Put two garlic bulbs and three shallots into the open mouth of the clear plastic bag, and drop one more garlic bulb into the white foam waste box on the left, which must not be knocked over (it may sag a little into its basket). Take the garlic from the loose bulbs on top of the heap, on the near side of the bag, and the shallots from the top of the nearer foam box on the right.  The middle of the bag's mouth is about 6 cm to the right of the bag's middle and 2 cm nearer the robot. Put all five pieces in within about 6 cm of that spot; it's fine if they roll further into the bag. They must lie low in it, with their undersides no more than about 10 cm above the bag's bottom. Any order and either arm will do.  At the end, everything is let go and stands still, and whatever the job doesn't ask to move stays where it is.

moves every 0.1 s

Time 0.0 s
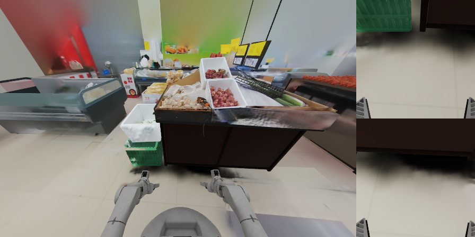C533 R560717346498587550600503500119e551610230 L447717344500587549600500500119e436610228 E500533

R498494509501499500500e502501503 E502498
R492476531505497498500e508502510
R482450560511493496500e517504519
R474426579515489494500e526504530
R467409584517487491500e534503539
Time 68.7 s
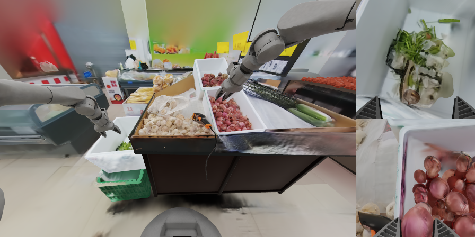C532 R563562409491578562599502511039e614491287 L377632396486591538594500535090e398507295 E500533

R372513542507475495500e442498558
R360523523505474498500e441508553
R367529504502476500500e445514544
R391529492501480501500e456515532
R433521491500488501500e473512519
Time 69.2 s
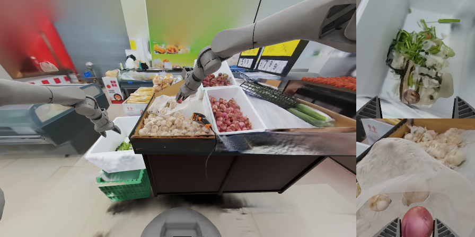C532 R504568417468573560588500547039e590493308 L377632396486591538594500535090e398507295 E500533

R473512495499495500500e488506508
R496505500
R502503501
R503503500
R503503500
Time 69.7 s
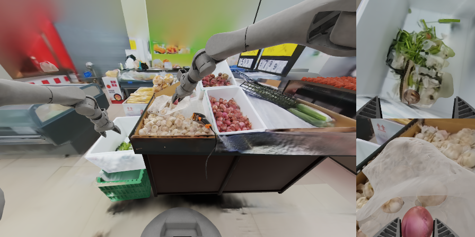C532 R497571416465573558586501551039e587494310 L377632396486591538594500535090e398507295 E500533

R502502500
R501502500
hold
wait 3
R498504504
R497509507
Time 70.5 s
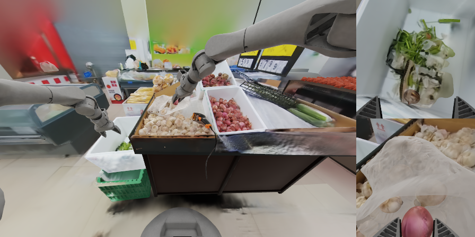C532 R497572417465574558586500551039e586495311 L377632396486591538594500535090e398507295 E500533

R495512508
R494512509
R494511509
R495509508
R495509508
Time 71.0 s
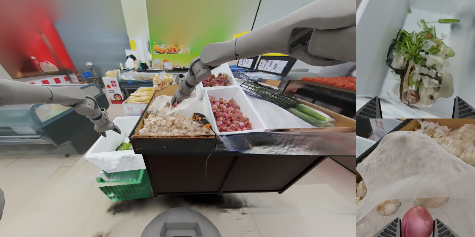C532 R495578421466574558586500551039e582499314 L377632396486591538594500535090e398507295 E500533

R495510509
R494511509
R494511509
R494511509
R495509508
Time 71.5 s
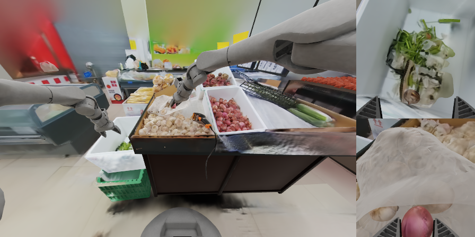C532 R493583425466574558586500551039e579503316 L377632396486591538594500535090e398507295 E500533

R497510504
R498511502
R499507501501500500514
R499503500501500500514
R499500500500500501510
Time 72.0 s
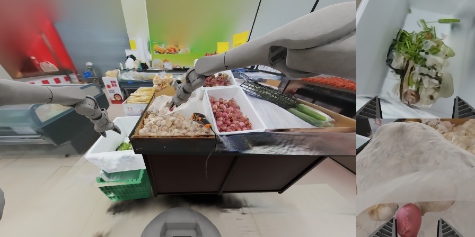C532 R492586425465573558586500551050e578505317 L377632396486591538594500535090e398507295 E500533

hold
hold
hold
hold
R502495498
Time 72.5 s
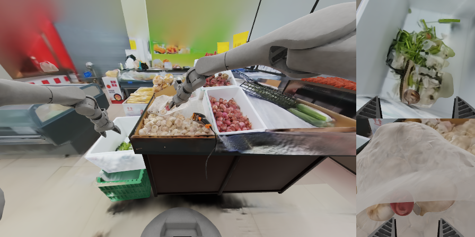C532 R492586425465573558586500551051e579505317 L377632396486591538594500535090e398507295 E500533

R503490495
R504486493
R504485492
R503486492
R501486492500500500509
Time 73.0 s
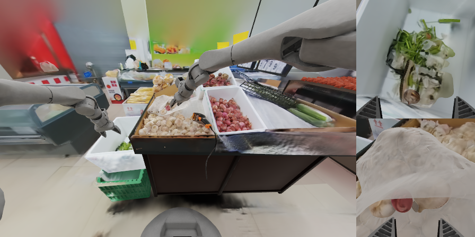C532 R495581422465573559586500551053e582501315 L377632396486591538594500535090e398507295 E500533

R500485492500500500509
R499484492500500500505
R499484492
R499484492
R499485493
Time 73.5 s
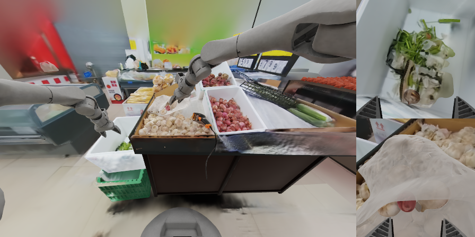C532 R495574419466573559586500551059e583497313 L377632396486591538594500535090e398507295 E500533

R499487493
R499487493
R499485492
R499484492
R499484492
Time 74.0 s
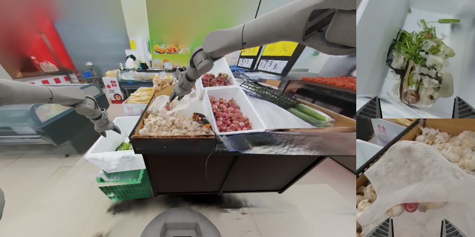C532 R495568416466573559586500551059e585493311 L377632396486591538594500535090e398507295 E500533

R499485492
R498485492
R498486493
R499492495
R499497497
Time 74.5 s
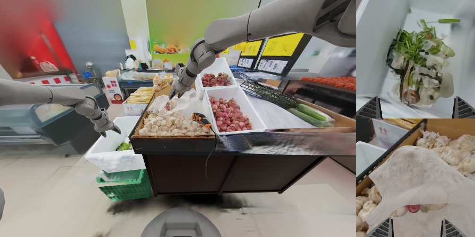C532 R495563414466573559586500551059e585491309 L377632396486591538594500535090e398507295 E500533

R499498498
R499498499
R499498499
R498499498
R499499499
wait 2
R514499504500502500500e506500498
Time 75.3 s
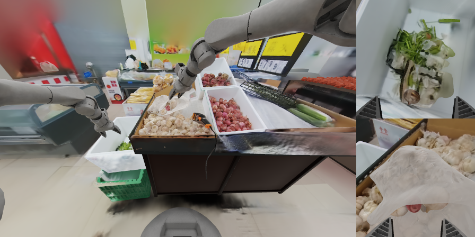C532 R495563413465573559586500551059e587490308 L377632396486591538594500535090e398507295 E500533

R554497514499506499500e521499491
R606498522498510497500e539500482
R646499520496515497500e552503473
R664507504493518499500e558508466
R661517484491518501500e557514461
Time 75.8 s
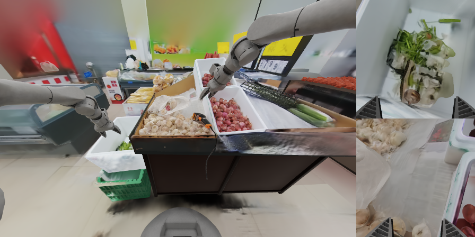C532 R557566418482580558595500531059e606492298 L377632396486591538594500535090e398507295 E500533

R640526467490516504500e550518461
R605527463491513505500e538518467
R561518473494509504500e522513479
R524507488497504502500e509506492
R506502497
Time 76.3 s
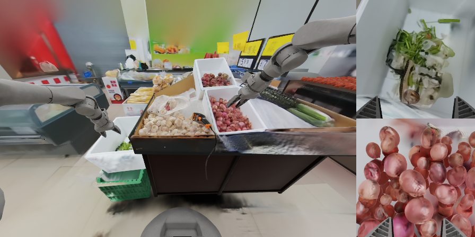C532 R594575406486585551599507515059e620498286 L377632396486591538594500535090e398507295 E500533

R502501500
R502502500
R502502500
R502502500
hold
